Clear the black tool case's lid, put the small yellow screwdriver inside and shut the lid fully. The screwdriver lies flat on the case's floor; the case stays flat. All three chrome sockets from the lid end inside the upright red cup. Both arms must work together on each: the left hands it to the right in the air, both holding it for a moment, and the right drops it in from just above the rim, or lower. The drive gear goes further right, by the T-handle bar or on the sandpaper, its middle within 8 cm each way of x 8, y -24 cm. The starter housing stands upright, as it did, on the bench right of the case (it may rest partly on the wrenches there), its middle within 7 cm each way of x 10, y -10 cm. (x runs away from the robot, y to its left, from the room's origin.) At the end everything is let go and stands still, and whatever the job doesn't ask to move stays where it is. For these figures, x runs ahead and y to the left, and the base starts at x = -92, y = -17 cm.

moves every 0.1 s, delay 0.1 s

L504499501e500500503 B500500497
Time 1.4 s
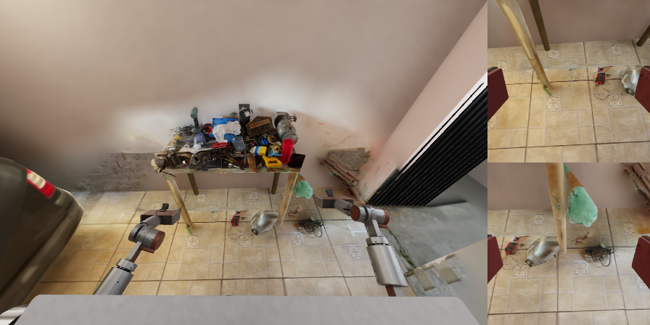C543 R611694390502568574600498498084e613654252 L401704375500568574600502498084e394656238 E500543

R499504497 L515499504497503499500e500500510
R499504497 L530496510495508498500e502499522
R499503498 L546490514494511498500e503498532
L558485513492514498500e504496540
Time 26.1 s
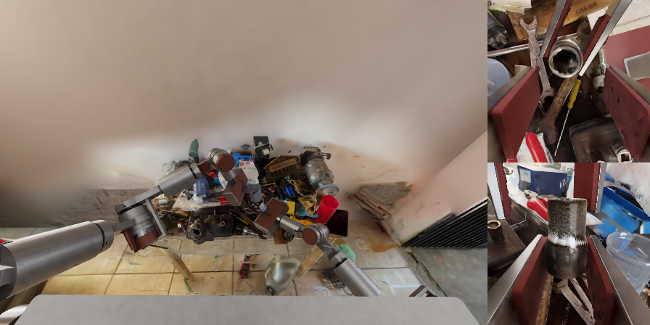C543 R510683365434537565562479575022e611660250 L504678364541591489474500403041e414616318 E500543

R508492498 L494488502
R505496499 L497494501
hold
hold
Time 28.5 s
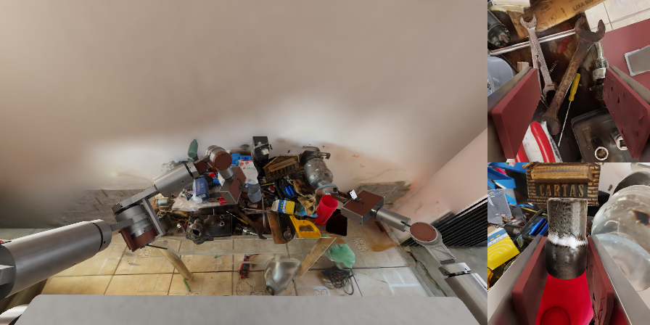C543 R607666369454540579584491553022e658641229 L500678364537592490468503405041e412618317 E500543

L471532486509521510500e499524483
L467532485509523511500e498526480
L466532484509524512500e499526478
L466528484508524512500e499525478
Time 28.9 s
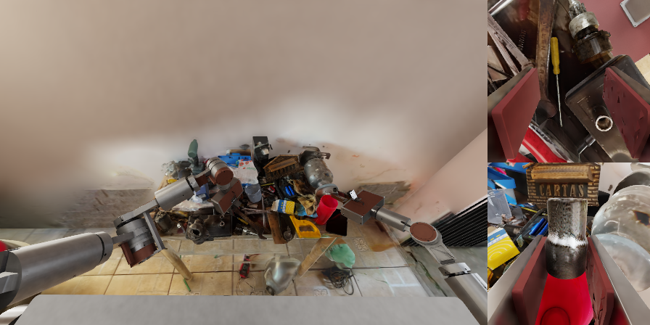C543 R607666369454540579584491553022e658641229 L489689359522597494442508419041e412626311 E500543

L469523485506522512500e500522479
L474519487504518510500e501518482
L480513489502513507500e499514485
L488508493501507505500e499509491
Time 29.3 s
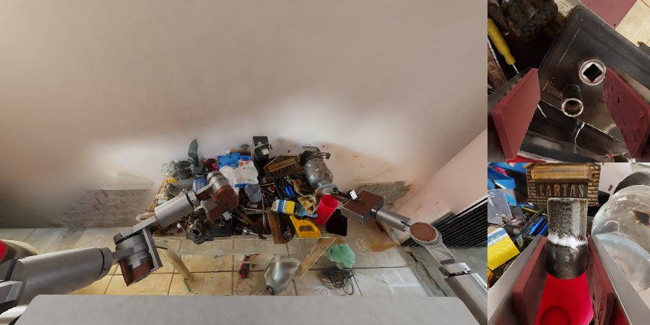C543 R607666369454540579584491553022e658641229 L476699354504600499418503443041e411635303 E500543

L495503497501503502500e500503496
hold
hold
hold
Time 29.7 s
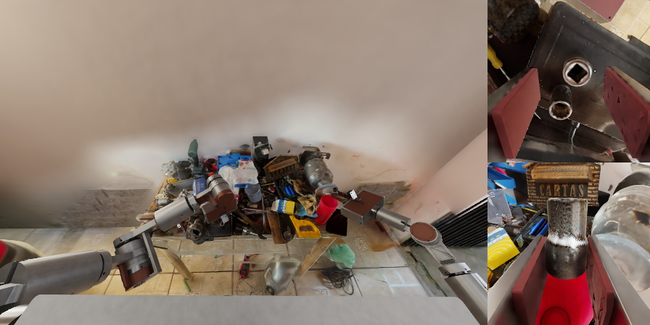C543 R607666369454540579584491553022e658642229 L473700352500600500414501449041e411637300 E500543

hold
R500507500 L499506500
R499513500 L498511499
R499513499 L497511498
R500512499 L498510498
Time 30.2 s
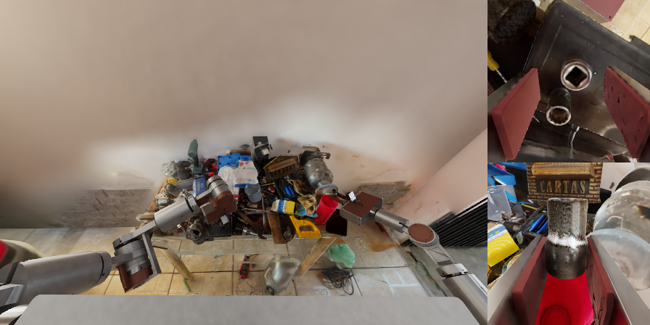C543 R607669369454540579584491554022e657642228 L473703352501600501414501449041e411638300 E500543

R500513500 L499511499
R499514500 L499511500
R500509500 L500507500
R500509500 L500506500
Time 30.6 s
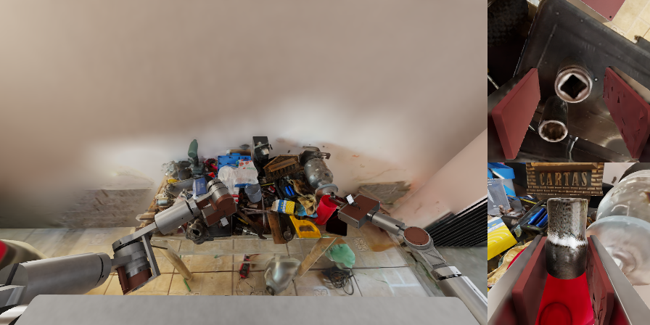C543 R606674369454540579584491554022e655644228 L472707352501600501414501449041e410639298 E500543

R500513500 L500508500
R499509500 L500506500e504504495
R500503500 L500502499e504503496
hold
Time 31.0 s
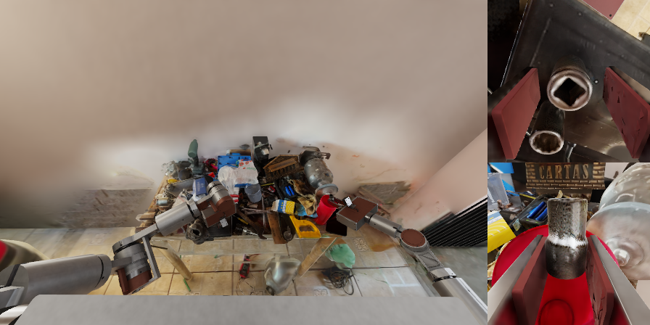C543 R607678369454540579584491554022e653645227 L471710352500600501414500449041e411640297 E500543

R500500500500500500514 L500500500500500500468
R500500500500500500514 L500500500500500500468
R500500500500500500507 L500500500500500500485
L500500500500500500486
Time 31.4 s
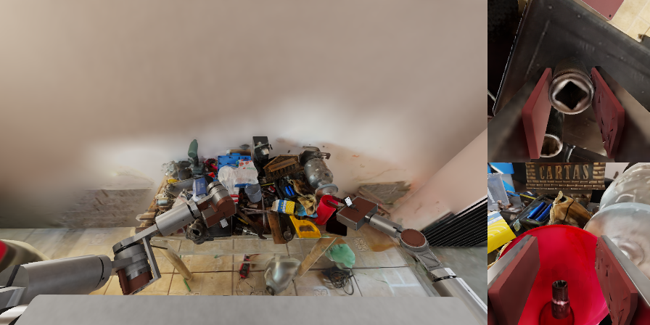C543 R606678369454540579584491554035e653645227 L471710352500600501414500449024e411640297 E500543

L500500500500500500486
hold
R500494500500500500510 L500496500
R499488500500500500510 L500492500
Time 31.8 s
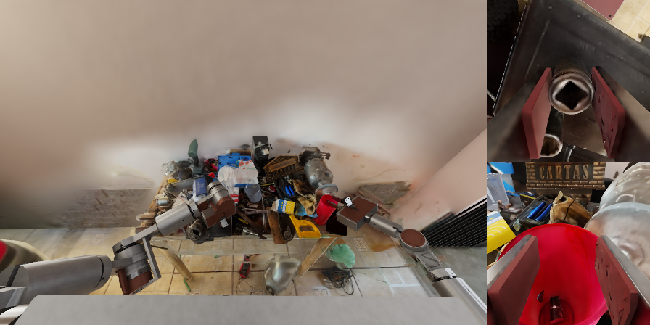C543 R606677369453540579584491554038e654645227 L471710352500600501414500449024e411640297 E500543

R500492500 L500495500
R500492501 L500495500
R498489501 L500492500
R498486501 L500491501
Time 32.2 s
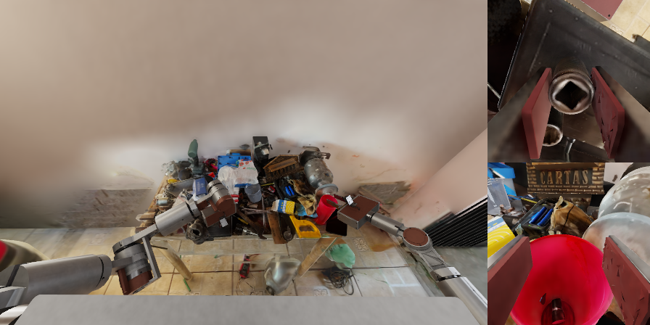C543 R606675368454540579584492554045e655644227 L471708351500600501414500450024e411640297 E500543

R498486500 L500491501
R499491500 L500494500
R498492501 L500494500
R497489501 L500492500
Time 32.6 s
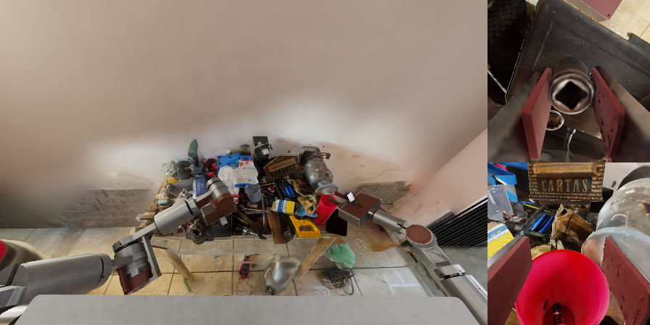C543 R605669368454540579584491554045e657643228 L471704352500600501414500450024e411639298 E500543

R496486501 L500491501
R498491501 L500494501
R499497501 L500498500
hold
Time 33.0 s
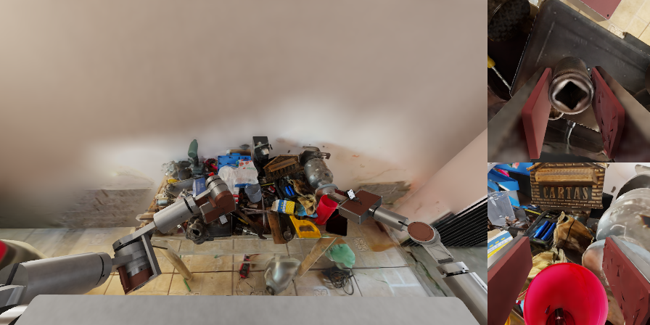C543 R604665369453540579584491554045e658642229 L471701352499600501414500450024e411639299 E500543

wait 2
L503500501499498499490e501499502
L511498504499494497490e502494506
L521495507498489494490e503489512
L530491510496484490490e504485516
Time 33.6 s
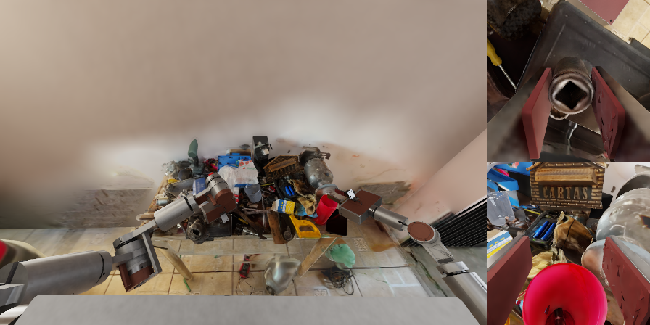C543 R604665369454540579584491554045e658642229 L474700353503600500418502443024e411637301 E500543

L536487512494480489490e505481519
L539483514493478488490e506477521
L540480515492477488490e505476521
L539477515490476488490e506475520
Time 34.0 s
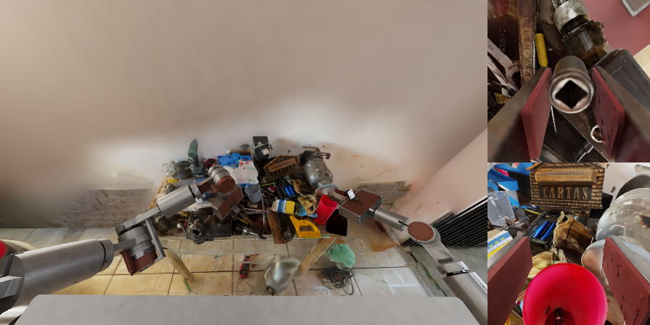C543 R604665369454540579584491554045e658642229 L490695357521598494440508420024e413629308 E500543

L536476515490477489490e506477517
L530478514492480491490e505480514
L523481512494485493490e503484511
L513488507496491496490e502490507
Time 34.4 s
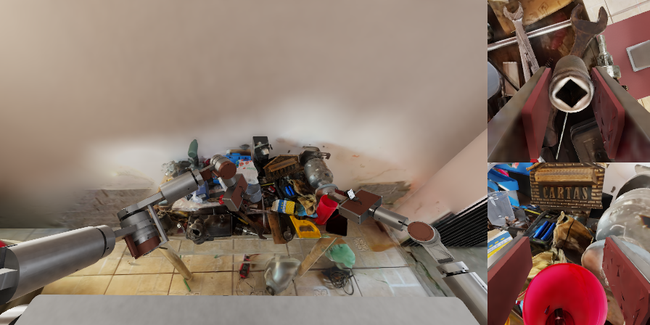C543 R604665369454540579584491554045e658642229 L504686363538592490470502405024e415620315 E500543

L505495503498497499490e502496503
hold
hold
hold
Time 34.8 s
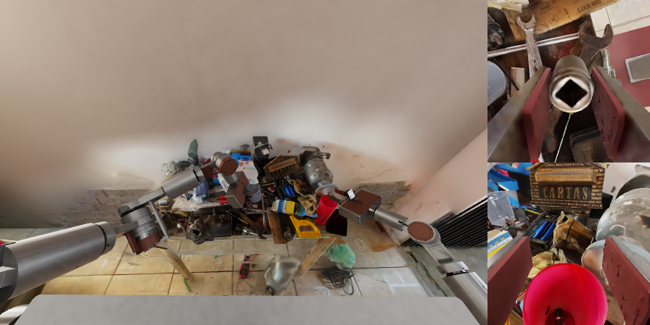C543 R604665369454540579584491554045e658642229 L506684364540591490475500403024e416618316 E500543

hold
R491507500e494505502
R463524499499497500500e477516506
R425541498499493499500e455529511
R390546495501490498500e437536515
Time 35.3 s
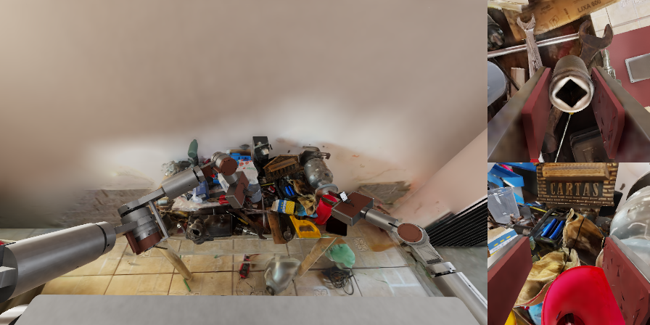C543 R593672369452541577582491556045e650647231 L506684364540591490475500403024e416618316 E500543

R364539489503488498500e424535516
R353524483505486498500e420528516
R360508479506485498500e424520514
R389496480506488498500e440511511
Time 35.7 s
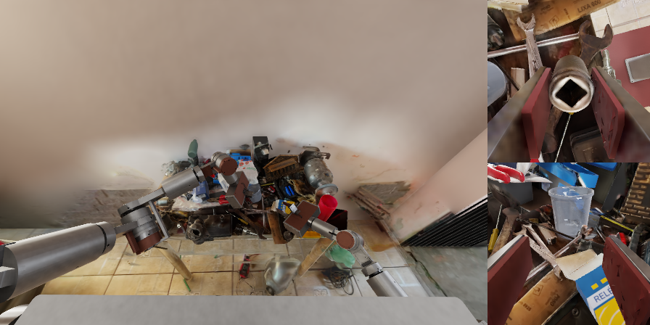C543 R538686363440540569570484570045e622659237 L506684364540591490475500403024e416618316 E500543

R428493486504492499500e461505506
R471496494502497500500e485502502
R495499499
hold
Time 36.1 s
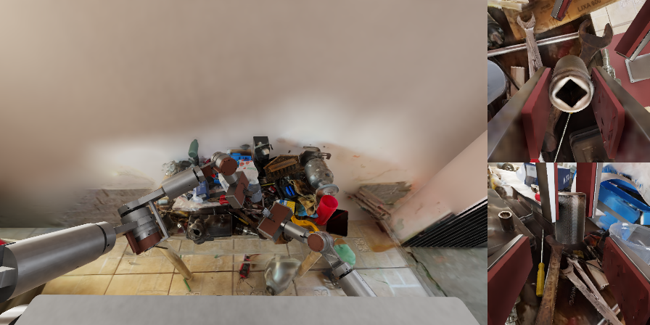C543 R513685359434537565563480575045e607662240 L506684364540591490475500403024e416618316 E500543

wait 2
R496502504
R492504508
R492503508
R492503508
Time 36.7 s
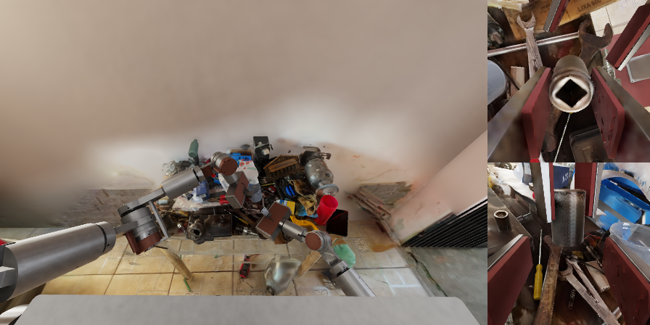C543 R511686361434538565563480575045e606662242 L506684364540591490475500403024e416618316 E500543

R491504509
R491503508
R492503507
R493503507
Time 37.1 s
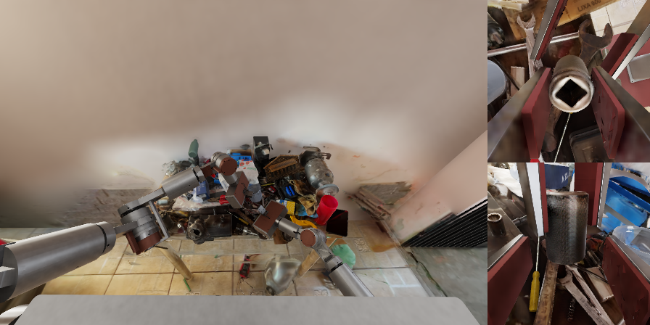C543 R508688364434538565563480575045e603661246 L506684364540591490475500403024e416618316 E500543

R496502504500500500464
R499500501500500500464
R500500500500500500482
R500500500500500500486
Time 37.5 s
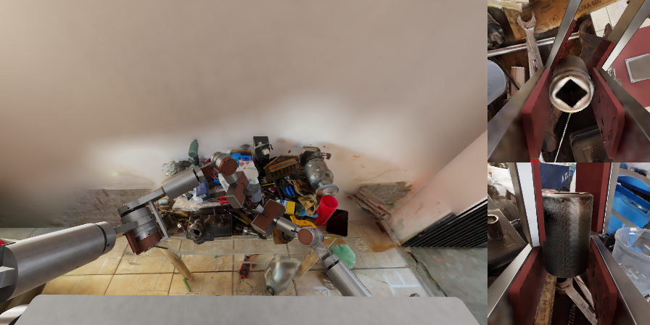C543 R507688366434538565563480575024e602661247 L506684364540591490475500403024e416618316 E500543

R500500500500500500486
R499500500500500500486
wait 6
L500500500500500500519
L500500500500500500519
L500500500500500500509
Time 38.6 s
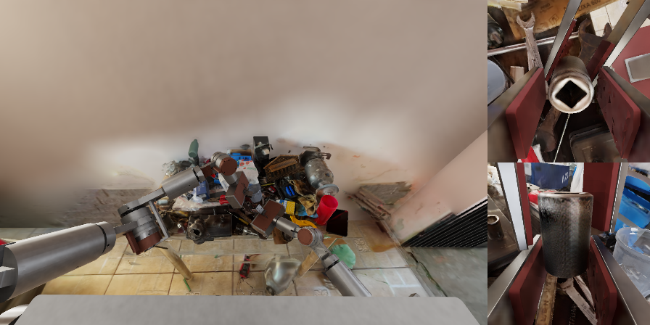C543 R506688366434538565563480575024e602661247 L506684364540591490475500403037e416618316 E500543

hold
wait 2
R504496499 L498495501
R508492498 L495490501
R509490498 L494488501
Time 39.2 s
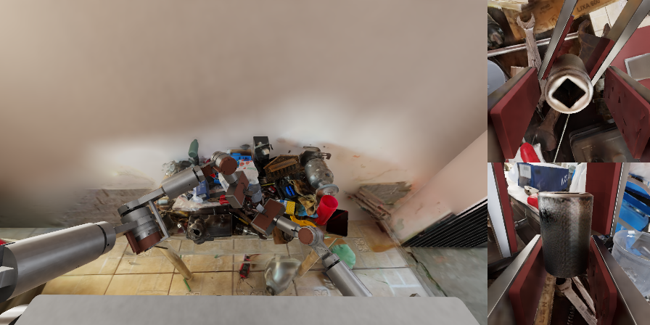C543 R507687366434537565563480575024e602661247 L506683364540591489475500403042e416618317 E500543

R509491498 L494488502
R509491498 L494487502
R509491498 L494487502
R508492498 L494489502
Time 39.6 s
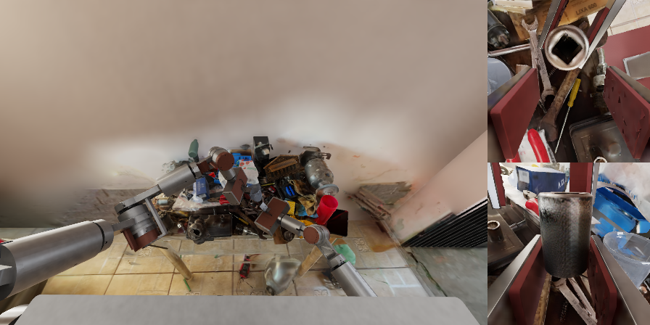C543 R511682365434537565563480575024e604661246 L504677365540591489474500403042e414616318 E500543

R504496499 L496494501
L498499500
hold
hold
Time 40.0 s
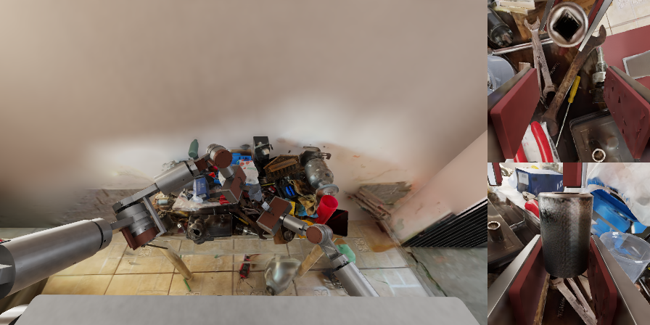C543 R512681364434537565563479575024e607661244 L503675365540591490474500403042e412616318 E500543

hold
R523503504498502501490e512499497
R580508514494509502490e538497488
R645506520492516503490e567490477
R600502511495510502490e546492483
R610489505496511502490e552485481
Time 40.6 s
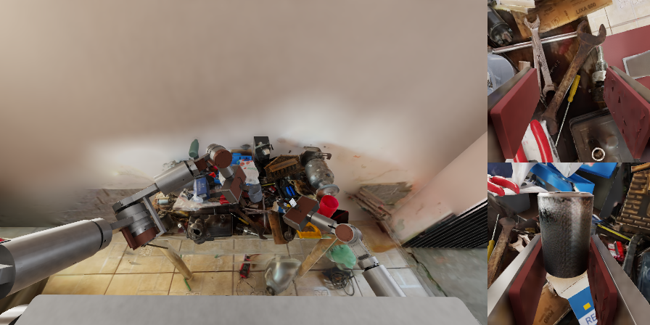C543 R545682369441540570572487568024e620659240 L502675365540591490474500403042e412616318 E500543

R650465503497514503490e573473473
R601474502499509500490e549480483
R571474497500505499490e537480487
R563470496501504500490e534481487
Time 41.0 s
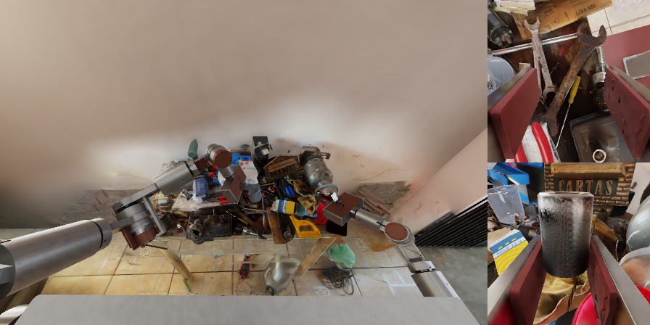C543 R590673371451541577582491556024e642652232 L502675365540591490474500403042e412616318 E500543

R536483498e519489493
R506497498
hold
hold
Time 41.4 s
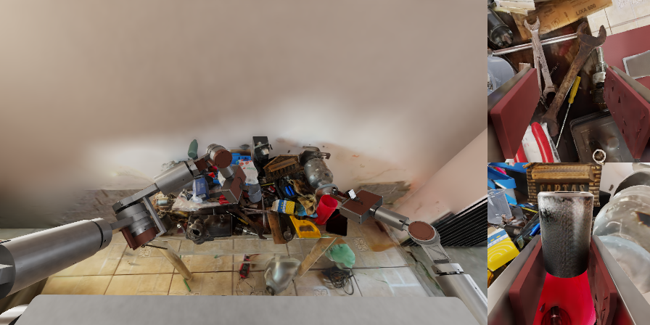C543 R606666370454540579584491554024e650647229 L502675365540591490474500403042e412616318 E500543

hold
L494507500500498503500e499504497
L476526498501494510500e499514491
L456546496501491518500e498524484
L443554493502488523500e499529479
L441550491503486523500e499530476
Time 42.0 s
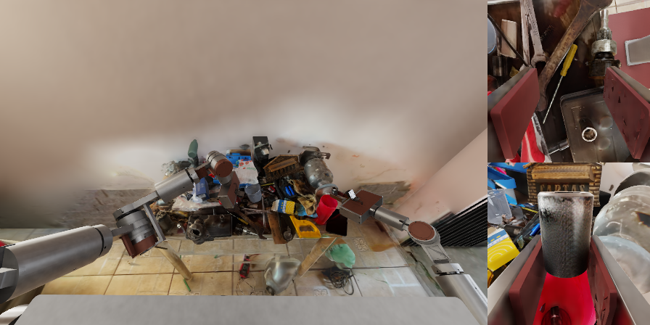C543 R606666370454540579584491554024e650647229 L493684365528596493483498401042e412621315 E500543

L449538491503488519500e499526479
L467523493502493513500e499516486
L487509497501497505500e500506494
L497501500
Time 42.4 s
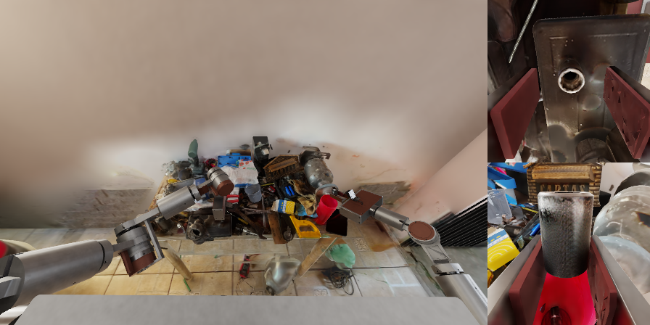C543 R606666370454540579584491554024e650647229 L472701362500600500501500400042e412631307 E500543

L500500500
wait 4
R500506500 L498505500
R499512500 L497510500
R499513500 L497510499
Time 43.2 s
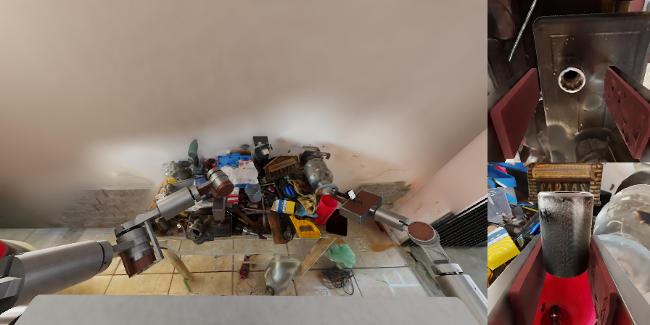C543 R606666369454541579584491554024e650647229 L472701362500600500501500400042e412631307 E500543

R500513500 L498509499
R500513500 L499509500
R499514500 L499510500
R499509500 L500506500
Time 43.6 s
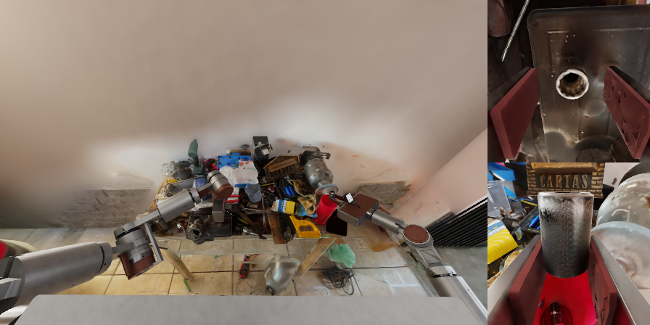C543 R606673369454541579584491554024e648649228 L471706362500600500502500400042e411632306 E500543

R499509500 L500506500
R500512500 L500508500
R500509500 L500506500
R500503500
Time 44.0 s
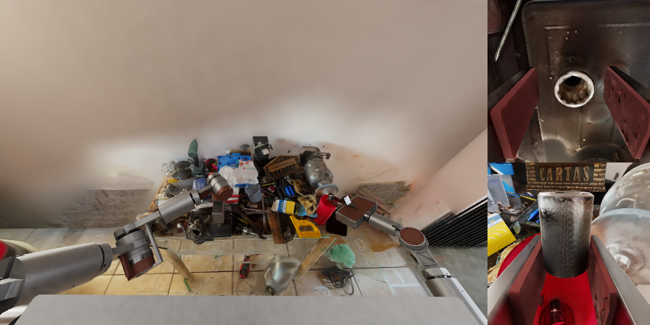C543 R606677369454541579584491554024e646649228 L470709362500600500502500400042e411633305 E500543

Le502503497
R499500500500500500514 L500500500500501500467e502503497
R499500500500500500513 L500500499500501500467
R500501500500500500505 L500500500500500500485
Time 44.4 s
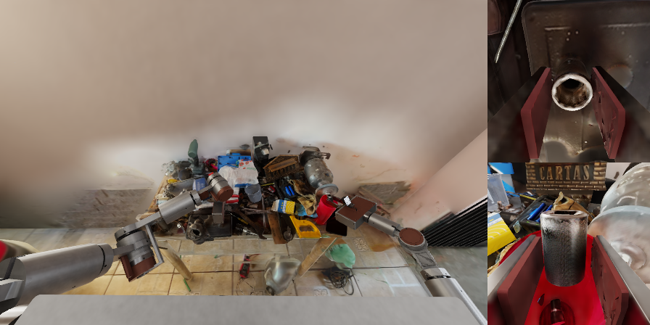C543 R606678369454541579584491554030e645650228 L470709362500600501501501400024e412633305 E500543

L500500500500500500487
L500500500500500500487
L500500500500500500487
R500494500500500500510 L500496500
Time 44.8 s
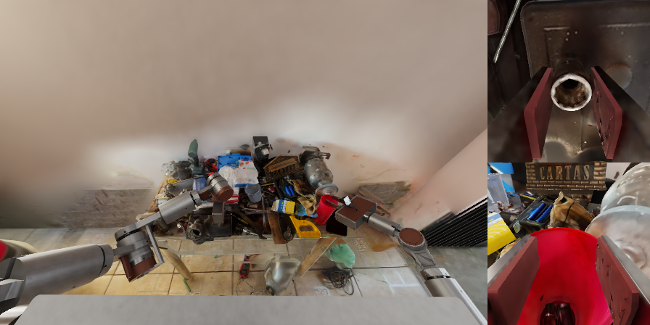C543 R606678369454541579584491554036e646650228 L470709362500600500501500400022e412633304 E500543

R500488500500500500510 L500492500
R500492500 L500494500
R499492501 L500495500
R498488501 L500492500
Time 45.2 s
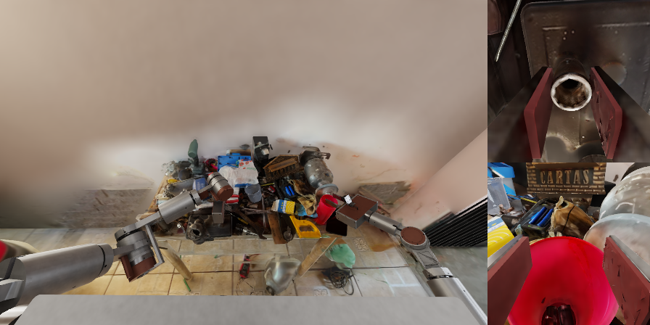C543 R605675369454541579584491554045e647649228 L470708361500600500501500400022e412633305 E500543

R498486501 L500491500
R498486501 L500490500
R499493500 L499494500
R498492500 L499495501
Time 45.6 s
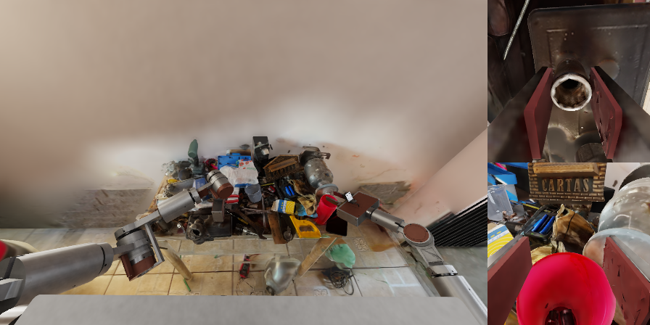C543 R604670369454541579584491554045e648648228 L470704361500600501501501400022e412633305 E500543

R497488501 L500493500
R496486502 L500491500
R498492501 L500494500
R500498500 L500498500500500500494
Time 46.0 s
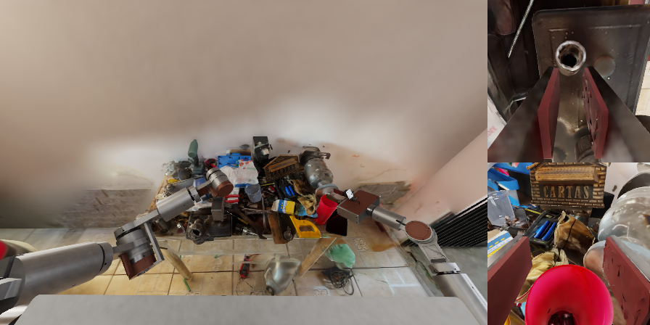C543 R603665370454541579584491554045e649648229 L470701361500600501501501400013e412632306 E500543

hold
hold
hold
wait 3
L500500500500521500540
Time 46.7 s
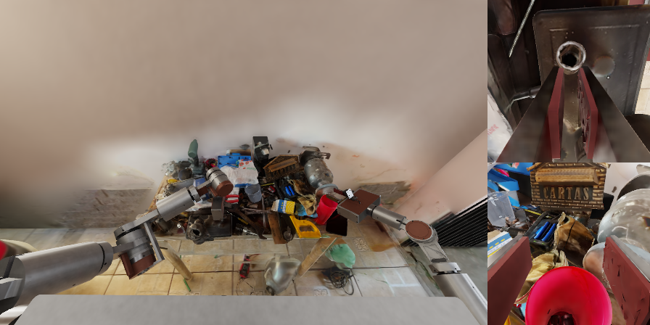C543 R603665370454541579584491554045e649647230 L470701362500600501501501400008e411632306 E500543

L500500500500542500540
L499500501500549500535
L499500501500552500514
L499500501500553500505e497497503
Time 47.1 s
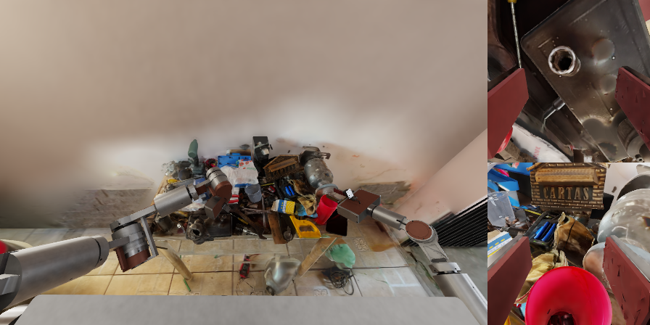C543 R603665370454541579584491554045e649647230 L471700361500600500441500419059e408628310 E500543

L499500501500553500500e500501499
L500501499500549500500
L499500499500547500500
L498499501500526500500
